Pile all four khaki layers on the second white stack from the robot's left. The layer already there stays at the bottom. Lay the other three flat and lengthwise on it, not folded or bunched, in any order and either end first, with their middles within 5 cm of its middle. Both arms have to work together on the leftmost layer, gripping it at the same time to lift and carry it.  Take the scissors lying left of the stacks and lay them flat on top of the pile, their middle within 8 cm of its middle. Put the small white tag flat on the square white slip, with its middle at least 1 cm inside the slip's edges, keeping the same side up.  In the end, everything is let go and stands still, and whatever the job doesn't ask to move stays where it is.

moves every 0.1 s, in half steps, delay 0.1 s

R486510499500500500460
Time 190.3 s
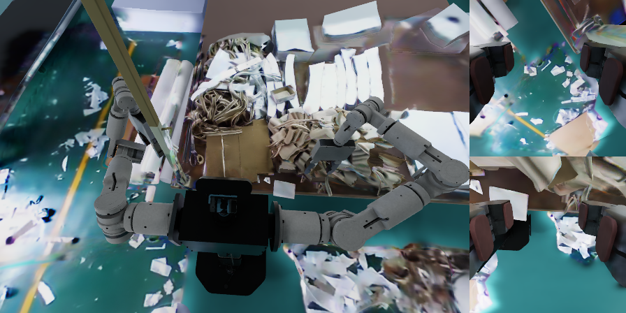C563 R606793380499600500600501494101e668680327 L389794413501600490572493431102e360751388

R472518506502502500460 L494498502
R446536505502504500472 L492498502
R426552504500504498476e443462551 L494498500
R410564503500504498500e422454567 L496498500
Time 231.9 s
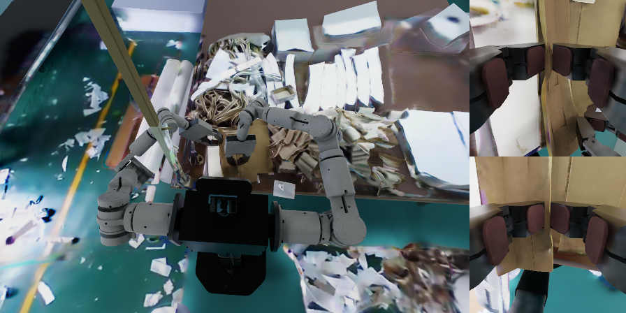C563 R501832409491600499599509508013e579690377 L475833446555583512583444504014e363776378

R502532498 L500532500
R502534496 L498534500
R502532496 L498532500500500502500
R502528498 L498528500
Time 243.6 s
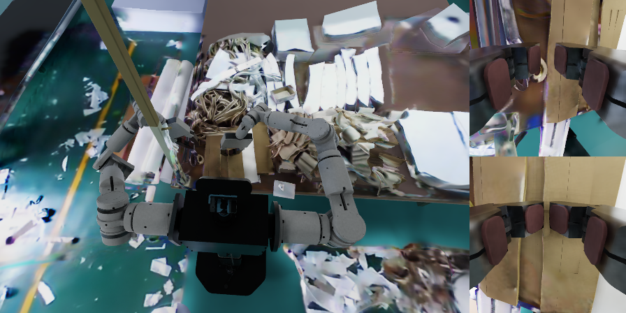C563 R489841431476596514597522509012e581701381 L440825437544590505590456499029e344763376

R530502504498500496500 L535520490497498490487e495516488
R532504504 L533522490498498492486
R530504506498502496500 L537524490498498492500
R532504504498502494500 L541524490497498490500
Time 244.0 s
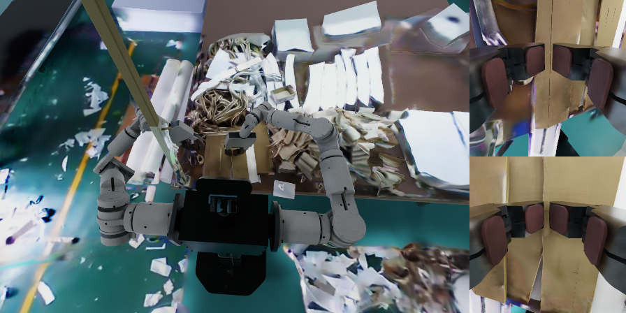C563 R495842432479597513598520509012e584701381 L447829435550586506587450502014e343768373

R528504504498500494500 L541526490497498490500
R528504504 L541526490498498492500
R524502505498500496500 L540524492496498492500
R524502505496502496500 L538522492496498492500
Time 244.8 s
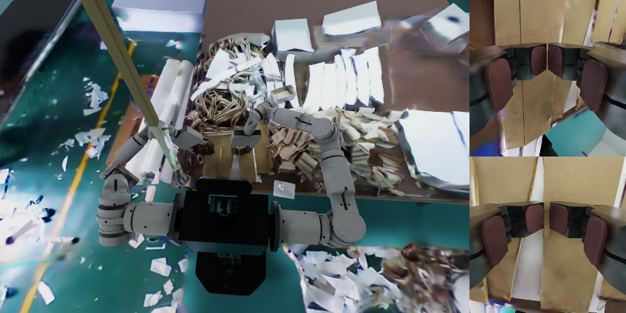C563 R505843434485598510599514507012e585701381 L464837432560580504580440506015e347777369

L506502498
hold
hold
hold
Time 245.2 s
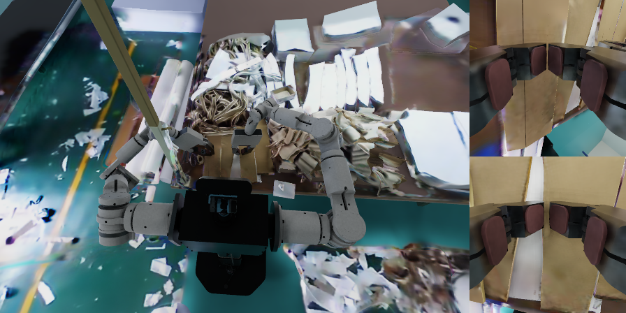C563 R507843434486599509599513506012e585702382 L464839432560580504580440506015e347778369

R500502500 L500502500
R500506500 L498502500
R500508500 L498502500
R500508500 L496504500
R500502500500500500514 L496506500
R498498500500500500514 L494506500
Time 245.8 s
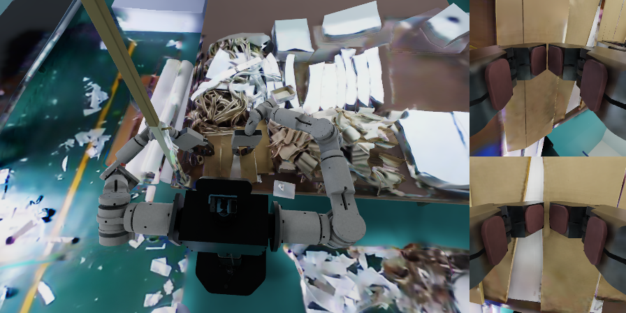C563 R507844433486599509599514506017e585703382 L464839431560580504580440505015e347778368

R496494500 L494506500
R496490500 L494508500
R494478500500500500514 L494508500e488492499
R494468498500500500515 L494508500e486490499
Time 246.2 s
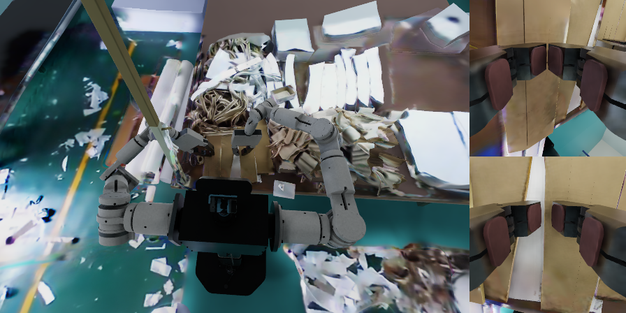C563 R507843434486599509599513506030e585702382 L464840431561579504579439505015e346778368

R492468496 L492508500
R494472492 L492506500
R489486487500502500500 L494506500
R485498483498504500500 L496506500
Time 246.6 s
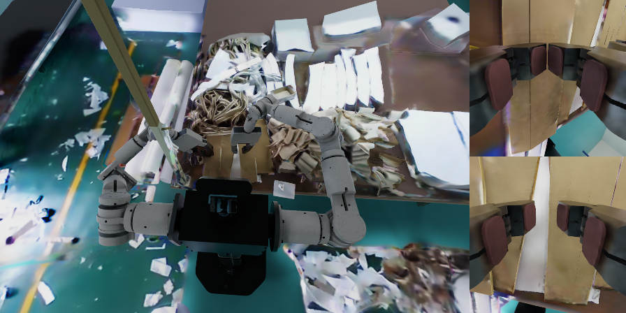C563 R506837434486599510599513506039e584698380 L463841432561579504579439505015e345777367

R480504473496508498500 L498504500
R476506465494512496500
R472508462492514496500
R472508462492514498500
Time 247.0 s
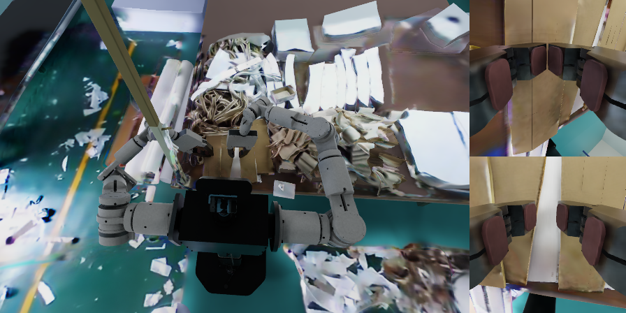C563 R501837426488599506599512498038e579698380 L462842431561579504579439505015e344777367

R474508464492512498500 Le492490502
R476508467494512496500 Le490488503
R483506477496510498500 L496502500
R489504483496506498500
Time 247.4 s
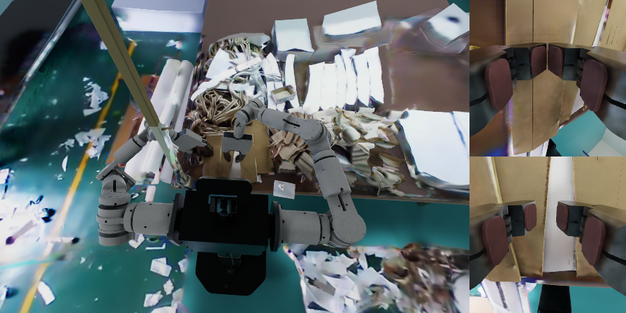C563 R495839419490599502599510488038e573699379 L462842432561579504579439505015e343776367

R496502492
hold
hold
hold
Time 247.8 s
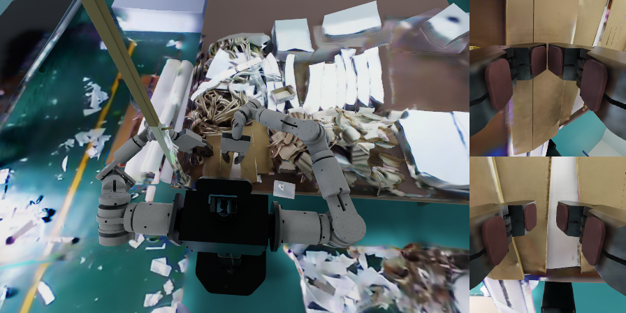C563 R494839418491600501599509486038e571700378 L462842432561579504579439505015e343776367

hold
L500502500
L500504500
L500504500
L500504500
L500504500
L500506500
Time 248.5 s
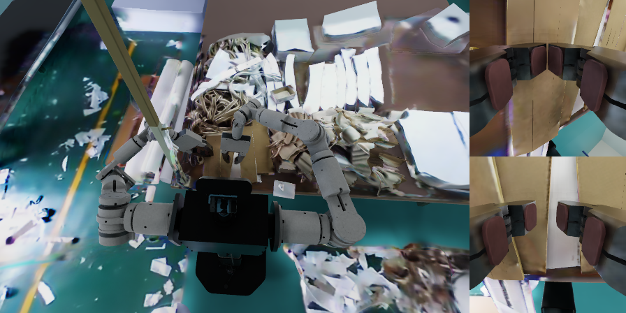C563 R494839418491600501599509486038e571700378 L462843432561579504579439505015e343776367

L500506500
L500506500
L500506500e492490502
L502504498e492490502
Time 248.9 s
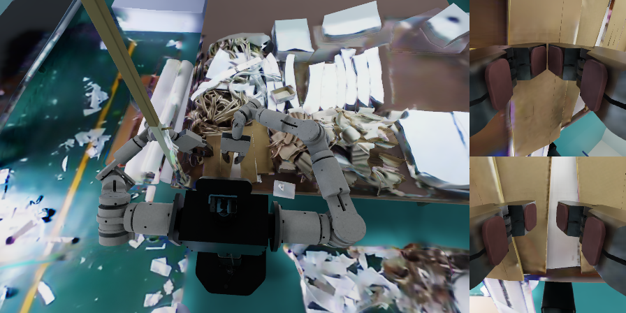C563 R494839418491600501599509486038e571700378 L462844432561579504579439505015e343776367

L500500500
L500500500
hold
hold
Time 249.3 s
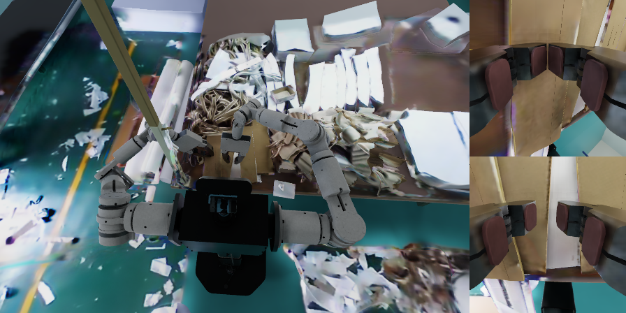C563 R494839418491600501599509486038e571700378 L463844432561579504579439505015e342775367

R498508498
R496514500
R496518500
R496522498
R498518498
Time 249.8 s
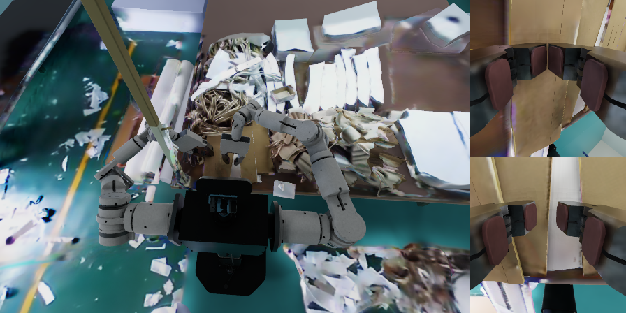C563 R494842417491600500599509485038e570702379 L463844432561579504579439505015e342775367

R500514500
R500510500
R500508500
R500506500500500500487
